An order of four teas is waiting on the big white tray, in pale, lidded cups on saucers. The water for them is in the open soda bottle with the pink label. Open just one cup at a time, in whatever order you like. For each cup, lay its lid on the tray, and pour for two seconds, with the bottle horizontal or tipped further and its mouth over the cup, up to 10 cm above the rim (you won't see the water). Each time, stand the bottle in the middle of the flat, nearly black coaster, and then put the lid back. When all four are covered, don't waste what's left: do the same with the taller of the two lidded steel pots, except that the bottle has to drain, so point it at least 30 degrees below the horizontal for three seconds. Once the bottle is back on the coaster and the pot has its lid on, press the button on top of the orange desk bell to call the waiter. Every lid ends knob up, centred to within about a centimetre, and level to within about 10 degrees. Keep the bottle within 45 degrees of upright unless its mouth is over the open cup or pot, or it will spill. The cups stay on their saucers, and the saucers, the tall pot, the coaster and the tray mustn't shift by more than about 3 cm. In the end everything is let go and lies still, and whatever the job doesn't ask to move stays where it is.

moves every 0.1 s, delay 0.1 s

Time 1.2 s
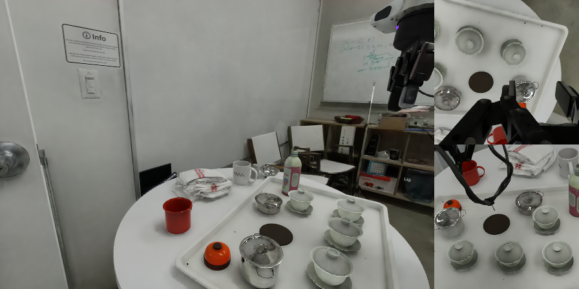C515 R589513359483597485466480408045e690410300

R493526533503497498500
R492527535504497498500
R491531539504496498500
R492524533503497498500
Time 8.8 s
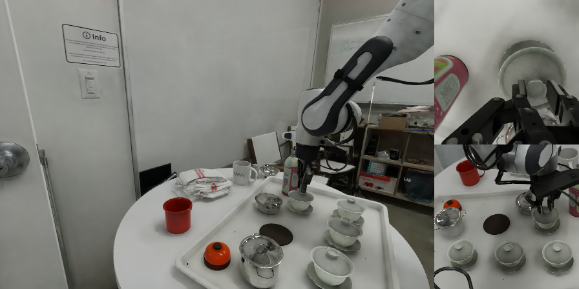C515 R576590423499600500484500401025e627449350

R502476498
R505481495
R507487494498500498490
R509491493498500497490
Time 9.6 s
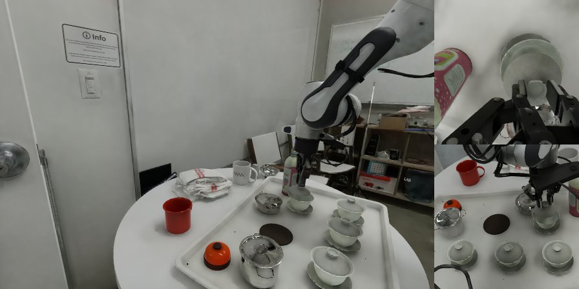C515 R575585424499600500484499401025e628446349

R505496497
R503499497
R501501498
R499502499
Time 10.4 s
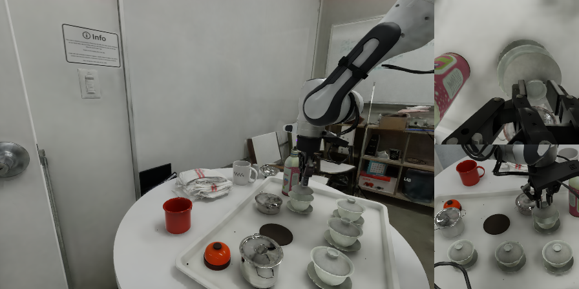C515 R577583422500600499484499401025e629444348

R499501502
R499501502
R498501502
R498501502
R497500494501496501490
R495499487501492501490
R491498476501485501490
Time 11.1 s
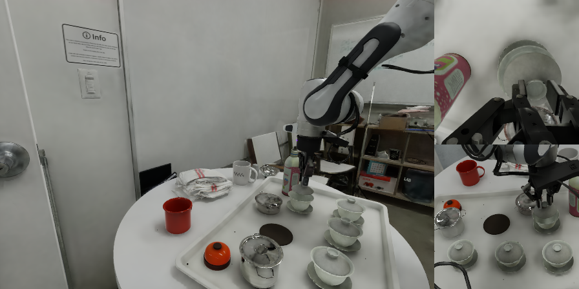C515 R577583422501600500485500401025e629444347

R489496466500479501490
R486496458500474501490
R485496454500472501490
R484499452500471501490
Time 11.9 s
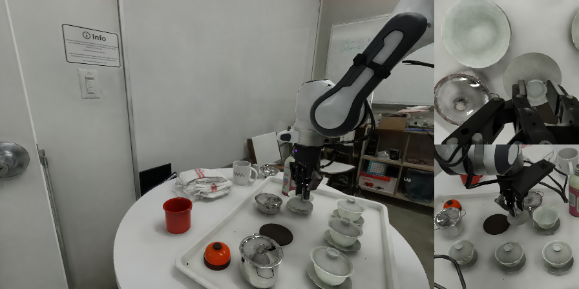C515 R567585401501600500528500404025e627441342

R494506472500481501490
R494510468500480501490
R495513464500477502490
R497511471500481502490
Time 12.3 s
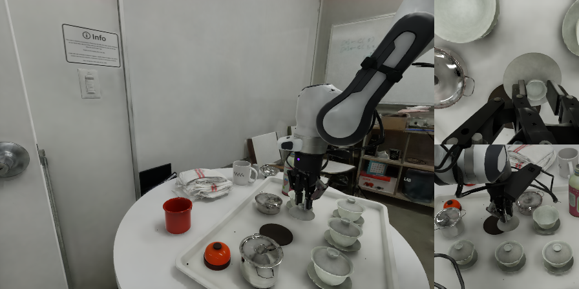C515 R565589391501600500548499412025e626440340

R500515469500480502490
R501516470500479501490
R502515475500481501490
R502517477500483501490
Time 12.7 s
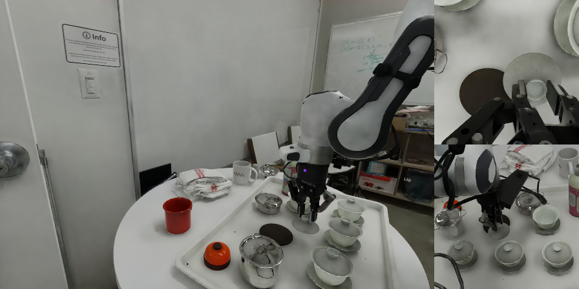C515 R565592383501600500562499421025e626441339

R501518482500486502490
R501518485500488502490
R501517487500490501490
R500514491500492501490
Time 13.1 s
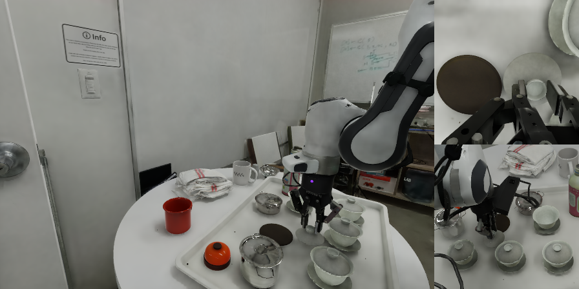C515 R566597377501600500572499431025e624442339

R499512494500493501490
R499512495500495502490
R499512496499495502490
R499513496499495502490
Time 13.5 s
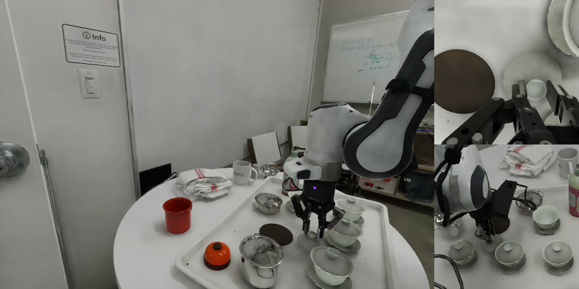C515 R567599375501600500575499434025e623443339

R499513496499496502490
R499511497500496502490
R498508498500497502490
R498506499
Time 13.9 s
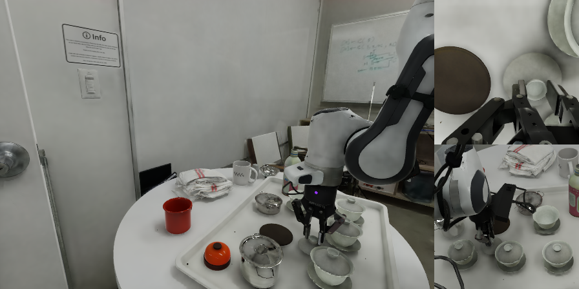C515 R567602374501600500576499435025e623444339

R498504500
R498504500
R498504500
R499504499
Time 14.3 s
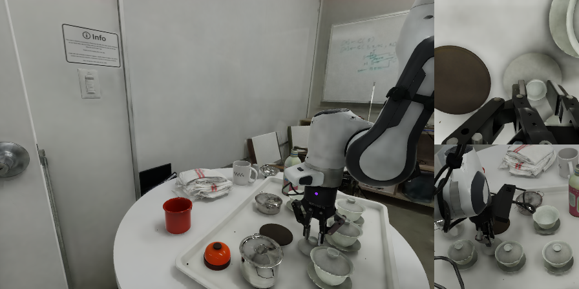C515 R567602374501600500577500436025e622445340

R499503499
hold
hold
hold
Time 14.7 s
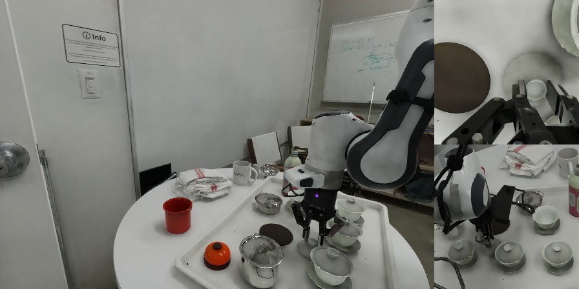C515 R566603373500600500578500437025e622445340

hold
hold
hold
hold
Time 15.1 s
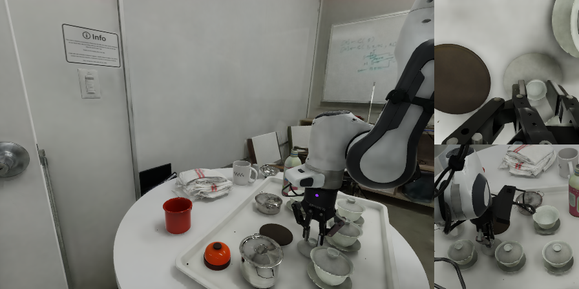C515 R566603374500600500578500437025e622445340

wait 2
R500499501500501499520
R500500501500501499520
R500499501500501499520
R500499501500500499513
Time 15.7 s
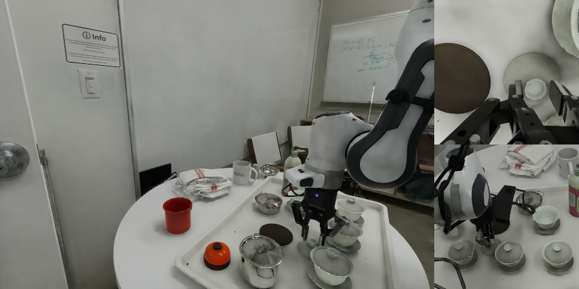C515 R566603374500600500578500437036e622445340

R500489506501500498500
R501480512503500497500
R503469528508500492500
R505460541512500488500
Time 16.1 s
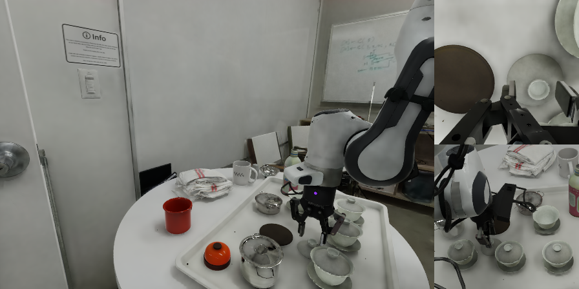C515 R566601376500600501577501437045e622444339

R505460546515500486539
R504463546516500486540
R504470544516500486537
R506475545516501486528
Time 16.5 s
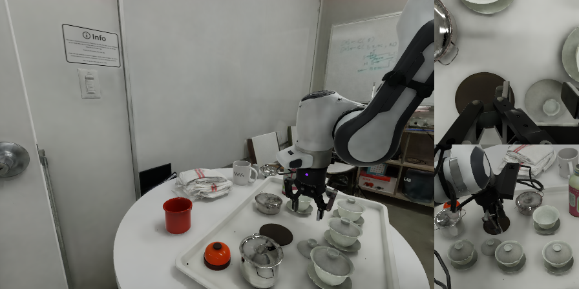C515 R567590389511598514578500437061e621441333

R506478547516501486519
R505480548516501486510
R503484551517500486500
R502486552518500485500
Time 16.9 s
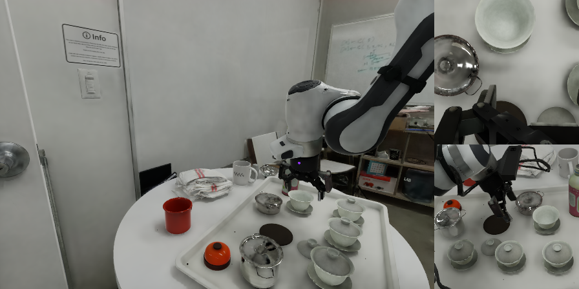C515 R568582402523593528578499437085e618442328

R501488551518500486500
R501490553518500485500
R501490554519500485500
R500491553518500486500
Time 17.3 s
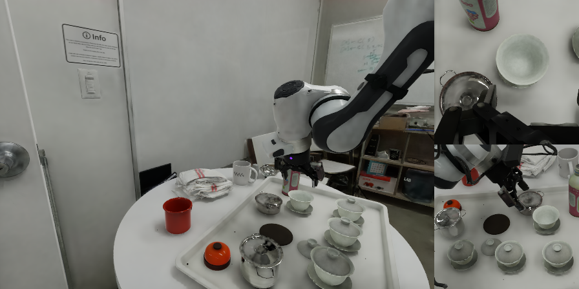C515 R570577415534585541578499437085e614447327

R500492554519500485500
R499493555519500485500
R499494552519500486500
R498496548518499487500
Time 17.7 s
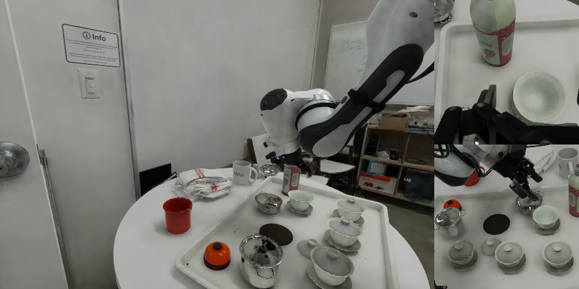C515 R571575427543575550577498436085e610455327

R497497542516499489500
R497497536515499490500
R497497531513500491500
R497496527512500493500
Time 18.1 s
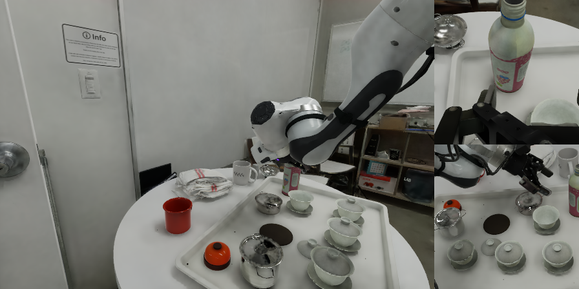C515 R571575437549565558577498437085e606464328

R496496520509499495500
R497497518508499495500
R499496516508500496500
R499496517508500496500
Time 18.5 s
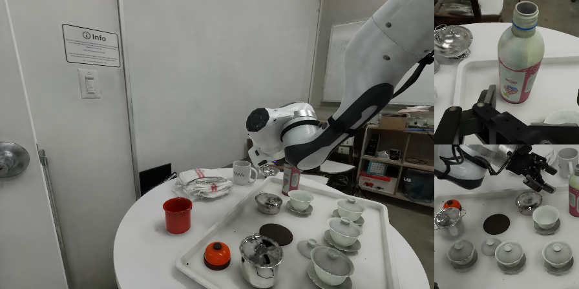C515 R571575441551560561577498437085e605469329

R500497518508500496500
R500498518507500496500
R500498516507500496500
R499498513506499497500
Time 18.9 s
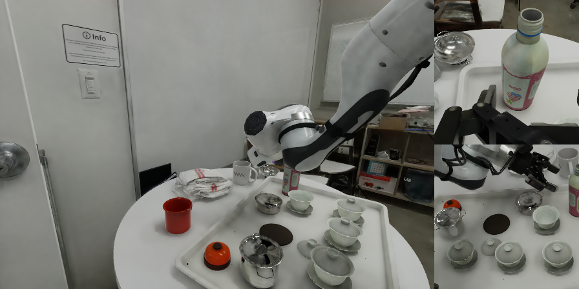C515 R571575444553557563577498436085e604472330

R499498511505499498500
R499497509505500498500
R499497508505500498500
R499497508505500498500
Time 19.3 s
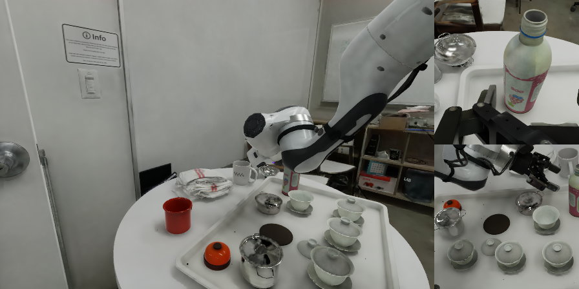C515 R571575445553556563577498437085e604473330

R499498507504500499500
R500500505
R500500503
hold
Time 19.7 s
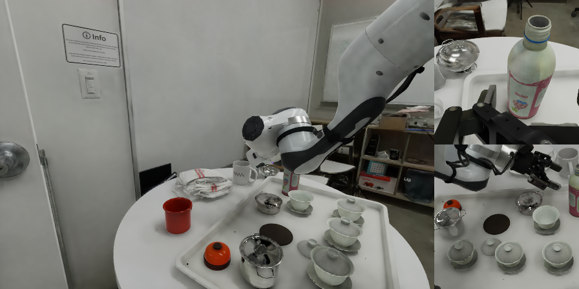C515 R571575447554553566577500437085e604474331

hold
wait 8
R507506505
R513512511
R521520520
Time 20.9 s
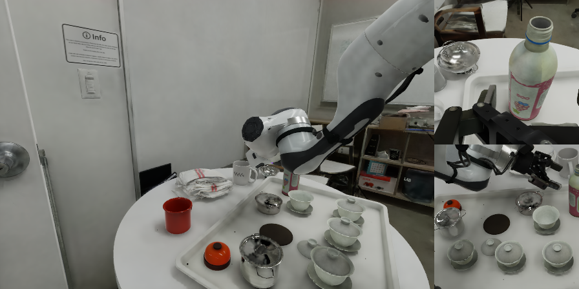C515 R571575447554553566577500436085e604475331

R526527528
R519524525
R514521523
R508517520
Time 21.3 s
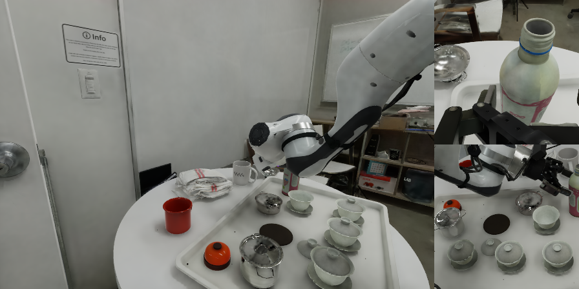C515 R580581454556553564576499435085e605478335

R503514517500497501500
R502513516500497501500
R500510513500497501500
R498508511500497501500
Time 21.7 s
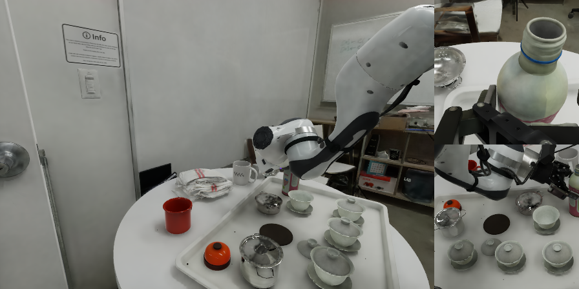C515 R582583457556553564576499435085e606480338

R496506508500497501500
R494505507
R494504506500497501460
R494504505500497501460
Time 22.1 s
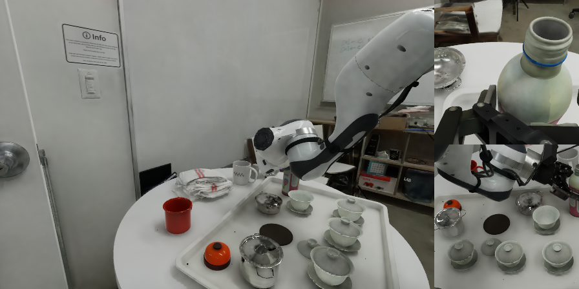C515 R583584458556553564576499435083e606481338

R496503505500498501460
R498502503500499501460
R499501502500499500460
R499501500500500500460
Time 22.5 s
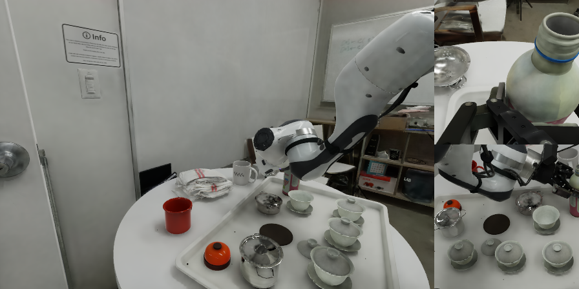C515 R582584459554553565577500437066e606482339

R499497500500500500460
R499494499
R499487499
R500480499
R500473498
R501469497
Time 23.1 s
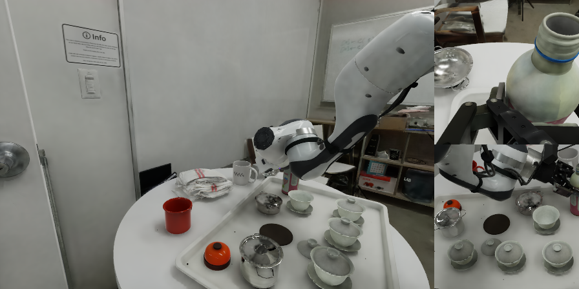C515 R581583460553553566578500437066e606482339

R501473494
R502479492
R504485490
R506488489
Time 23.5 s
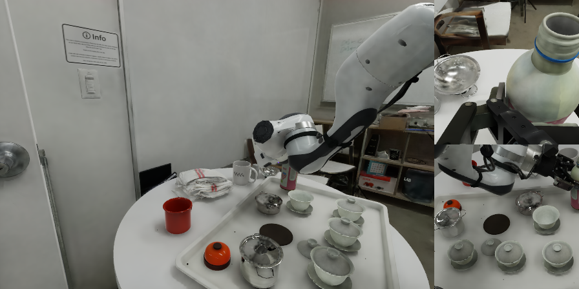C515 R580579462552553567578501438066e606479339

R507489488
R507489488
R507490489
R507493490
R507496493
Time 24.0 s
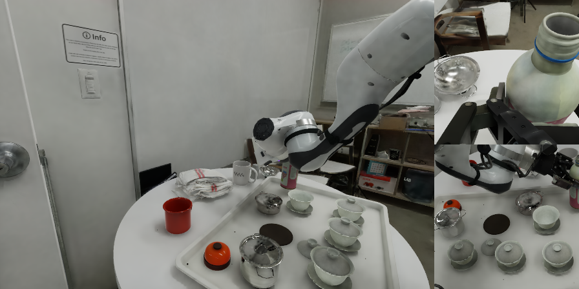C515 R580577460553553566578501438066e606477338

R506499496
R504501499
R501502501
R499502502
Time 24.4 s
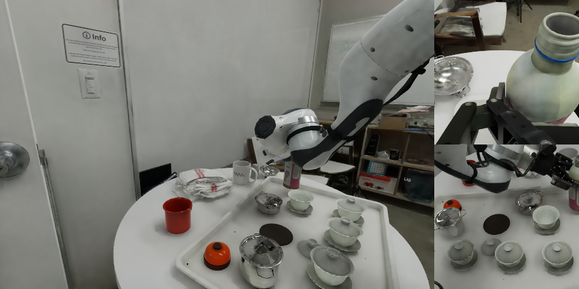C515 R582576458554553565577499437066e606475337

R498501502
R497501502
R497501502
R497501502
R497501502
R497501502
R498501502
R498502502
R499502502
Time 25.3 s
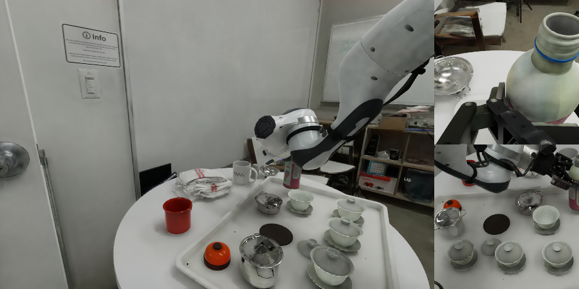C515 R581575458554553565577499437066e606475337

R500502502
R500502502
R501502502
R500502502
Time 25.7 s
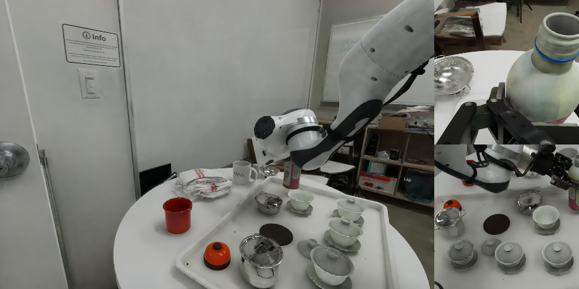C515 R581576458554553565577499437066e606475337

R500501502
hold
hold
hold
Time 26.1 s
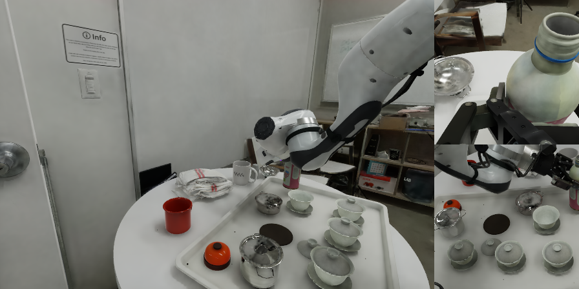C515 R581576459554553566577499437066e606476337

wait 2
R498491494498501501490
R495481488496502503490
R491463478492504505490
R488448468487505507490
R487437456482507510490
